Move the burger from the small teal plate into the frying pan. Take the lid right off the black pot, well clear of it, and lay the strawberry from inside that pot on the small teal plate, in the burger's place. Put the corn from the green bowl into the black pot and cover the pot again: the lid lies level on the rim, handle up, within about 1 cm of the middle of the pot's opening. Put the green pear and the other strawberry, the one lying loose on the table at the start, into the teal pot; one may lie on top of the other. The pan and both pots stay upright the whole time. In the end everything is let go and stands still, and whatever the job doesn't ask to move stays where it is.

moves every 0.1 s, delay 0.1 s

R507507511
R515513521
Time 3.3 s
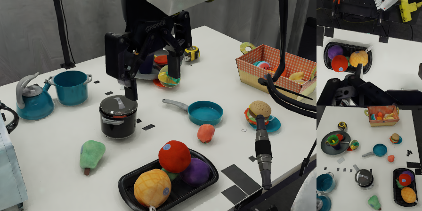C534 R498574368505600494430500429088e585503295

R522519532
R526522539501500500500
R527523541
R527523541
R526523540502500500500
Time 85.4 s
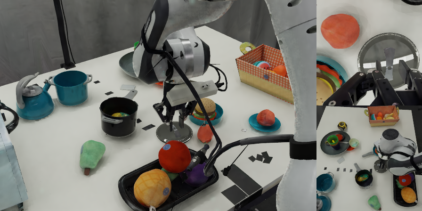C534 R511667466502600499408501460034e532524381

R497510505500498502500
R497507505501498503500
R497506505501498503466
R497505504500498503466
R498505503500498502469
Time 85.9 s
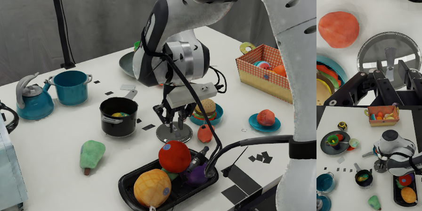C534 R511669467501600500409501459022e532525382

R498504502500499502486
R498504501500500501488
R498504500500500501488
R498504500500500501488
R498504500
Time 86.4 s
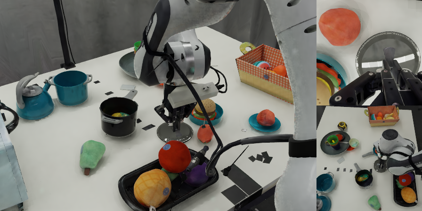C534 R511669467500600500409500458012e533526383

R498504500
R498504500
R499504499
R499504499
R499504499
R499504499
R499504499
R499504499
R499504499
R499499499
R499494499
R499485499
R499476499
R499466498
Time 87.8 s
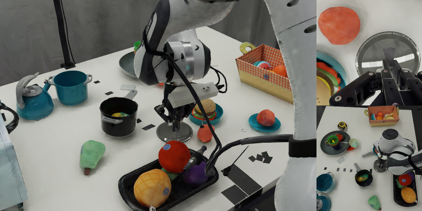C534 R511669468499600500409499458012e533526383

R500457496
R502461493
R504467491
R506475490
R507481489498501498490
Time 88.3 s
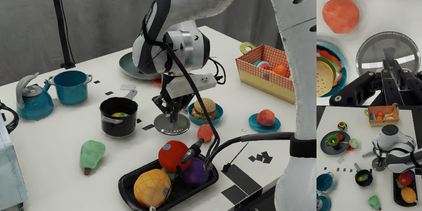C534 R509663470498600501409498458012e534523381

R508484488498501498490
R507485490
R504487492
R502491494
R501496497
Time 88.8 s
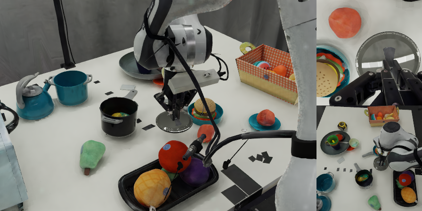C534 R510659468498600499409498458012e535520379

hold
R501503502
R501504503
R500503504
R500503504
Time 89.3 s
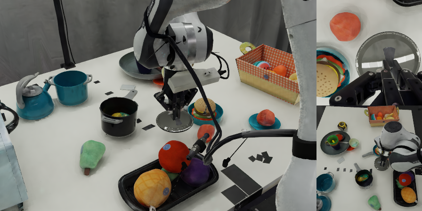C534 R511657466499600499409499459012e535519377

R499503504
R499503504
R499503504
R499503504
R493491505
R486478506500502500490
R476469506499504501490
R469463504499505501490
R464462502498505501490
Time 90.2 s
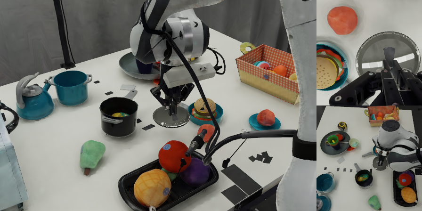C534 R507654469499600500408499461012e534519377

R462463501498505501490
R460468501498505501490
R460472502498505501490
R459477502498504501490
R458481504498504501490
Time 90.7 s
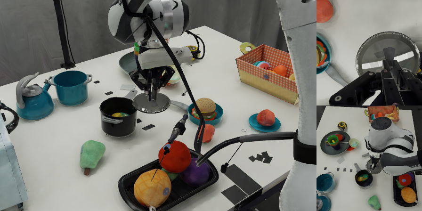C534 R492643471498600499405497468012e531519375

R455486506498504501490
R453491508498504501490
R453501508498504502490
R457507508498504502490
R467509507498503502490
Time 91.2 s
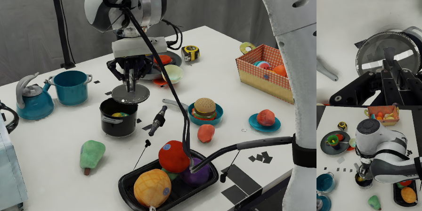C534 R477637472497600498404497473012e527521375

R477515505498502502490
R484516503
R489514501
R490513500
R490511500499500503490
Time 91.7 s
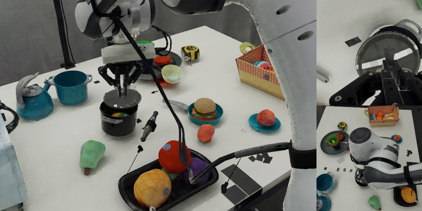C534 R472643474498600498403497475012e523527378

R490510501499500503490
R490509501499500503490
R490506501499500503490
R490507501499500504490
R490507501499500504490
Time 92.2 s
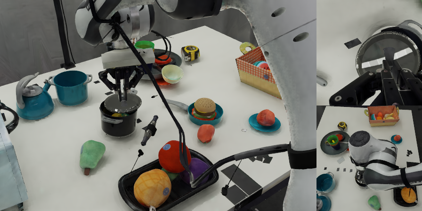C534 R472646474499600497403498475012e522529379

R490507501499500504490
R490505501499500504490
R490503501499500504490
R490502500499500504490
R490502500499500504490
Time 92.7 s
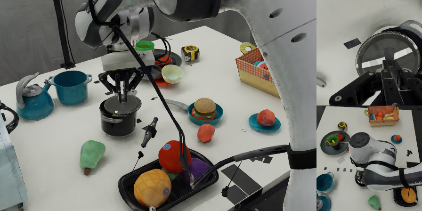C534 R471648474499600497403498475012e522530380

R491502500499500504514
R493502500499501503510
R496502500499500502510
hold
hold
